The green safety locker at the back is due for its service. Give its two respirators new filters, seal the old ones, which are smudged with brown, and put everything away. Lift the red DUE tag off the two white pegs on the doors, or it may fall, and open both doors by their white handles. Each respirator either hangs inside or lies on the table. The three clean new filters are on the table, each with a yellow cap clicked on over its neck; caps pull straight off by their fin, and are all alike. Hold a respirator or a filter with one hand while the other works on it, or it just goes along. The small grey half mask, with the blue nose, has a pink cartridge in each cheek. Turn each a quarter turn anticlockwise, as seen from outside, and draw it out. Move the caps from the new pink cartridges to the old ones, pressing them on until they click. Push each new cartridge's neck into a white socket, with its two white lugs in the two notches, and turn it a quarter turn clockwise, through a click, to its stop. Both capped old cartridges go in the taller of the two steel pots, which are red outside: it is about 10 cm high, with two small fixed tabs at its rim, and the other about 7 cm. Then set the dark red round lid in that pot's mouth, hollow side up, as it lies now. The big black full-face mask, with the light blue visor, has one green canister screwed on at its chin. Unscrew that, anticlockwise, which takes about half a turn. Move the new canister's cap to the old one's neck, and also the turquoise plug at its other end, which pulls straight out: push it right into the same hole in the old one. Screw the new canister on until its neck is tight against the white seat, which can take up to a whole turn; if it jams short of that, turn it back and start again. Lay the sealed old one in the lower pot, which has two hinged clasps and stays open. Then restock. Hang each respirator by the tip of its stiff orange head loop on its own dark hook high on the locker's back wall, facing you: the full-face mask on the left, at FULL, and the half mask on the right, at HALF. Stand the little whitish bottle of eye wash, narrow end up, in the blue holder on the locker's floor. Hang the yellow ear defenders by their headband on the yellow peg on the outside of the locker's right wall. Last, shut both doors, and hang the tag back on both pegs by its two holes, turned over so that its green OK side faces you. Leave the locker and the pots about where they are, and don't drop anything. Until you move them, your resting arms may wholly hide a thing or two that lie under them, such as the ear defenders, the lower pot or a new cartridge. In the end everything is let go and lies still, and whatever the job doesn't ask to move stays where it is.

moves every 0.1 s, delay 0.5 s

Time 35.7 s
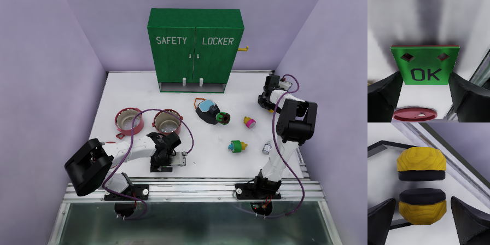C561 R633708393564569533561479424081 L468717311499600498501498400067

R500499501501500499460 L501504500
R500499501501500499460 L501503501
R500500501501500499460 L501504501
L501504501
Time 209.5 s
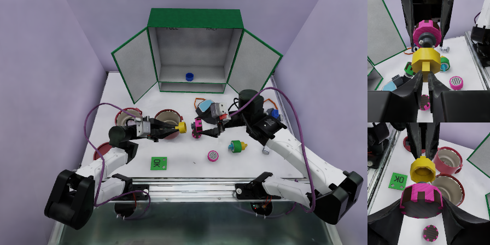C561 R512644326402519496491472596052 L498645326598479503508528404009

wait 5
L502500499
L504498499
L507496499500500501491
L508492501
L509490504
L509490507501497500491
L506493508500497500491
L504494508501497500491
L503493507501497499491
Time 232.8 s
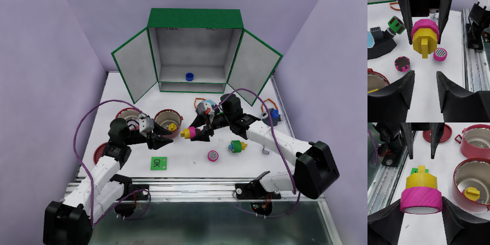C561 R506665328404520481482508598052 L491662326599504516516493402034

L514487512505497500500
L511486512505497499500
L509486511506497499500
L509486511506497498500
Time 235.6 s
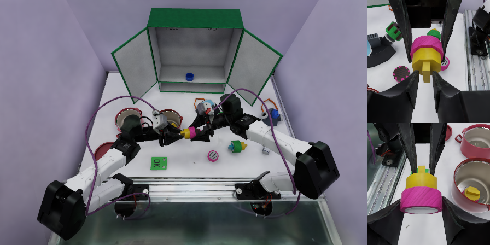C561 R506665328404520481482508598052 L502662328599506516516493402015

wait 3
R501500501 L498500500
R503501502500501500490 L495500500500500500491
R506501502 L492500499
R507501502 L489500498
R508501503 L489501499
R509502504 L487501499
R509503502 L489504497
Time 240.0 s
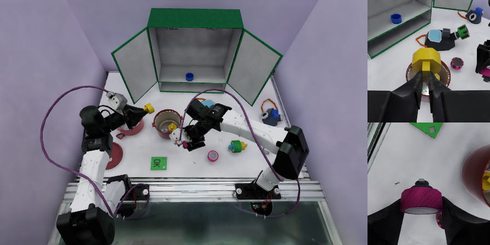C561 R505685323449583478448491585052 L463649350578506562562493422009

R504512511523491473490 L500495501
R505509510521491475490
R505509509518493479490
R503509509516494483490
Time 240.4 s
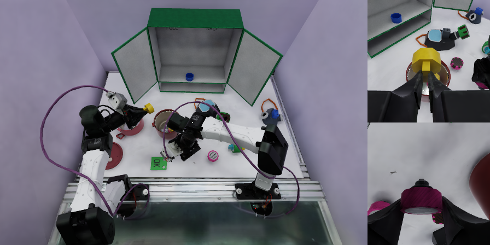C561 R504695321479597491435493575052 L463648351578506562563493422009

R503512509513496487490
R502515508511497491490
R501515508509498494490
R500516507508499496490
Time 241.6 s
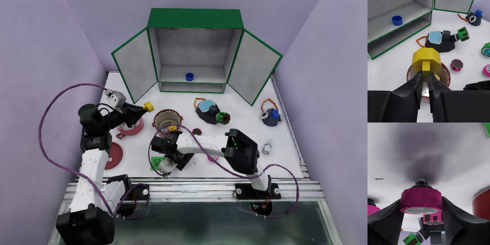C561 R504710323512598513424500565052 L463647351578506563563492423009

R504503502505499495490
R504503502503500496490
R504503502501501497490
R503503501
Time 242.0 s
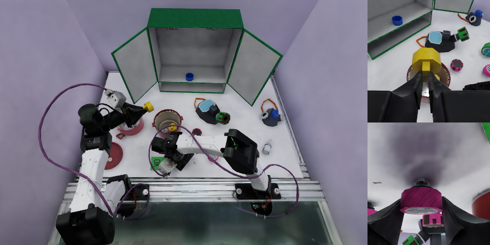C561 R503711323511598514424499564052 L463647351578506563563492423009

R503503500
R502503499
R502503499
R502503499
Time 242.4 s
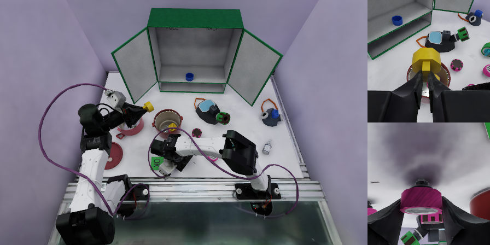C561 R503711324513597519422499563052 L463647351578506563563492423009

R502503499498501499530
R502503499498501499530
R502503499498501499528
R500498499
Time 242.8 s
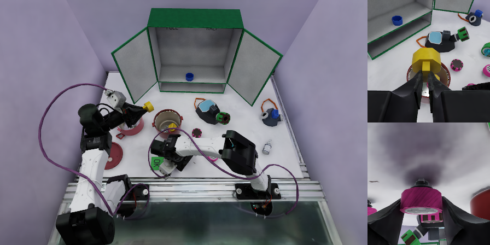C561 R504711324514597520422498563052 L463647351578506563563492423009

R498493499
R498493499
R497492500
R495487499500500503500
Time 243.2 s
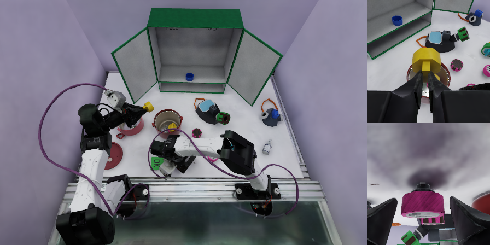C561 R504713324516597520422500563079 L463647351578506563563492423009

R494482497501499503500
R491469495501499504500
R489458494502499504500
R491453495502503505500
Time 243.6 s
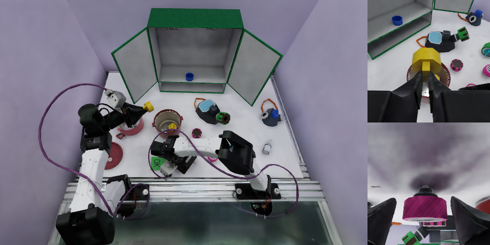C561 R505713324518597519422502563081 L463647351578506563563492423009

R495454495502507505500
R504466499502516505500
R509476503501524506500
R513485507501532507500
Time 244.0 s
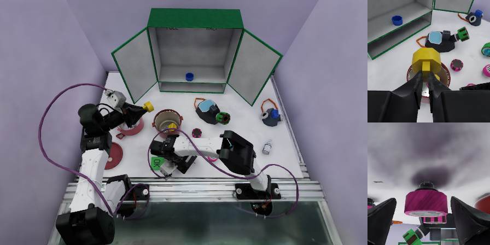C561 R505710323518597519423502564081 L463647351578506563563492423009

R514489511501537509500
R513490514502540510500
R511491513502541511500
R508490511503541512500
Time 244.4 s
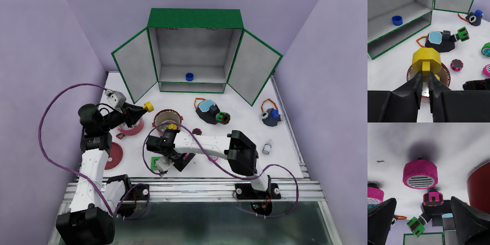C561 R503699323515597520428497569081 L463647351578506563563492423009

R507491510503541512500
R506490510503541512500
R504489510503541512500
R502489511503542512500
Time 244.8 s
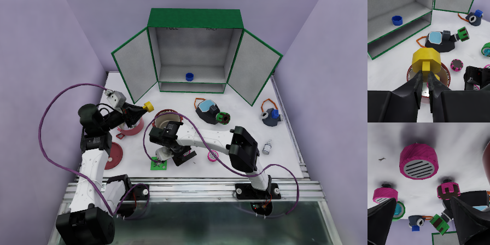C561 R508698326516598515456493589081 L463647351578506563563492423009

R501489511503542512500
R501489511503542511500
R501488511503542511500
R500487512504541511500
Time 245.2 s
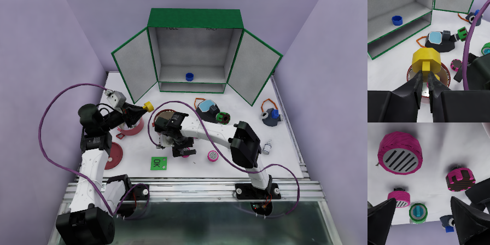C561 R512697330515598511494490599081 L463647351578506563563492423009

R499487513504541511500
R498487514503542511500
R497487515503542510500
R497487516503542510500
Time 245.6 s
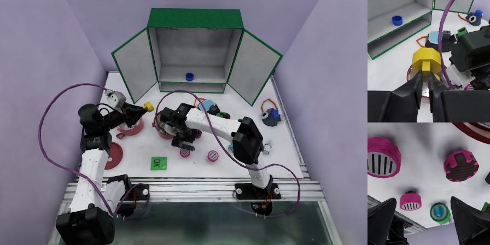C561 R514697333512599507534489593081 L463647351578506563563492423009

R498487517503542510500
R498488517503542510500
R498486519503542510500
R497486521503542509500
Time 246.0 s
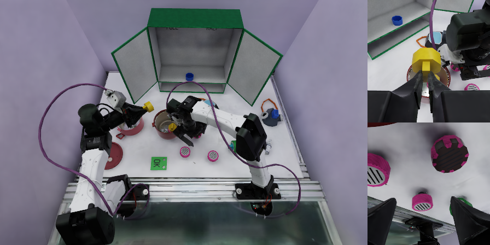C561 R517696337508600505568491572081 L463647351578506563563492423009

R497486522503542509500
R496491521502537508500
R497496518501533507500
R495505514501523505500
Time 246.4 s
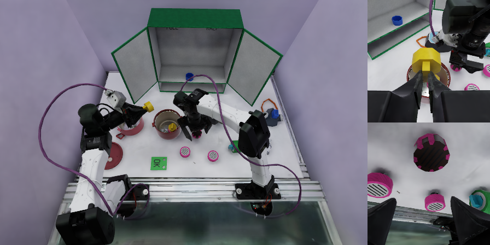C561 R518695341505600503590494544081 L463647351578506563563492423009

R494513511500516503500
R494518507500509501500
R495521505499505500500
R497521504
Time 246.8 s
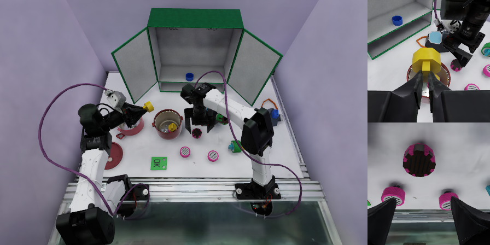C561 R520693346501600502600499502081 L463647351578506563563492423009

R498518504
R499515504
R499513504
R499513504
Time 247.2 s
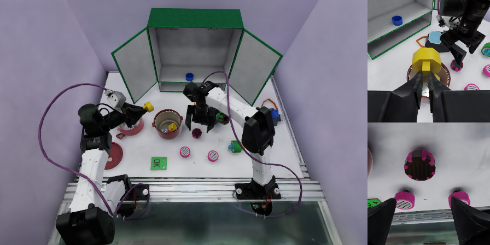C561 R519693348499600502599501486081 L463647351578506563563492423009

R499513504
R500511503
R500508502
R500503501
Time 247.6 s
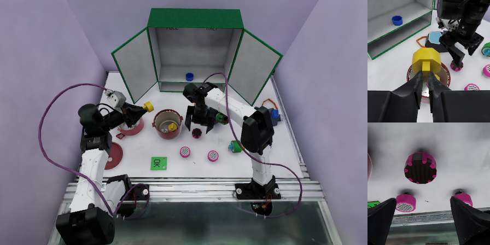C561 R519695348499600501599501484081 L463647351578506563563492423009

hold
hold
hold
hold
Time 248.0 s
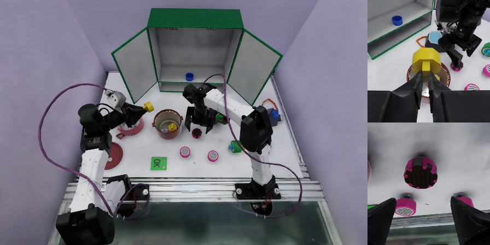C561 R519698349500600500599500484081 L463647351578506563563492423009

hold
R499502499
R498506499
R497513499
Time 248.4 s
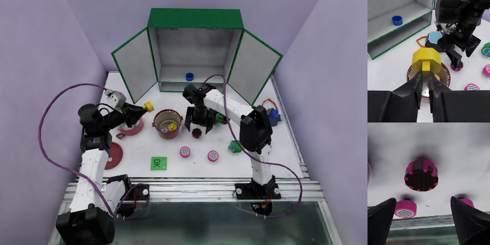C561 R519699349500600501599500484081 L463647351578506563563492423009

R496519499
R496517499
R496517501
R495515502
R495515502
R496514501
R496513501
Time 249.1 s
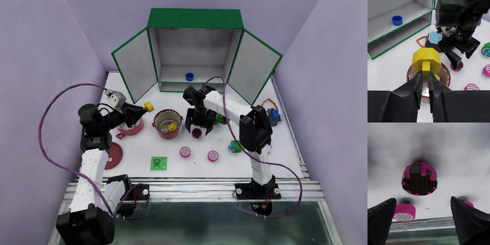C561 R519702349500600500599500483081 L463647351578506563563492423009

R497511501
R497511501
R497510500
R497508500
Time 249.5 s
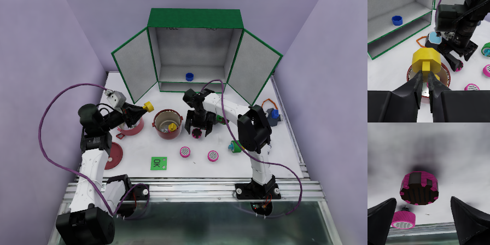C561 R519706349500600500599500483081 L463647351578506563563492423009

R497506500
R497504500
R498503500
R498503499
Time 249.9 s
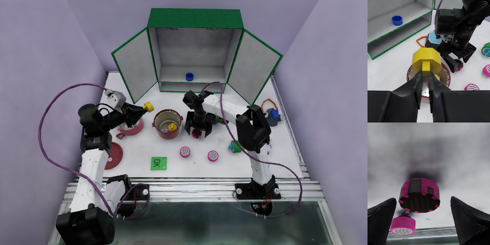C561 R519709349500600501599500483081 L463647351578506563563492423009

R498503499
R498502499
R499501499
hold
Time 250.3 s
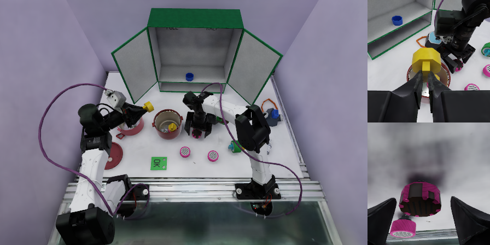C561 R519710349500600501598501483081 L463647351578506563563492423009

hold
hold
hold
hold
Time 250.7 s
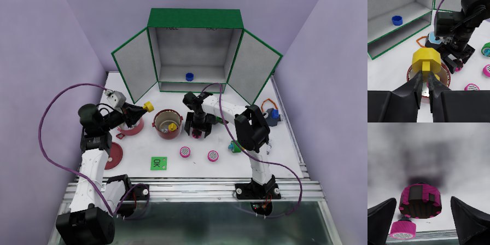C561 R519711349500600501598500483081 L463647351578506563563492423009

R499499500500499501460
R499499500500499501460
R500499500500499501460
R500499500500499501460
R500499500500499501460
R500499500500500500460
hold
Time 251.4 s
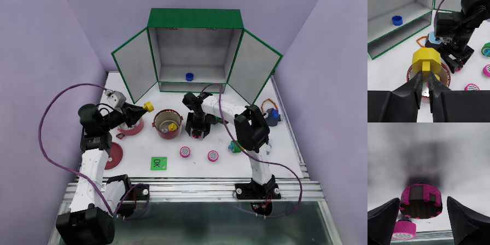C561 R518711349500600501599500483061 L463647351578506563563492423009

hold
hold
hold
R500494500 L507499494503503499491
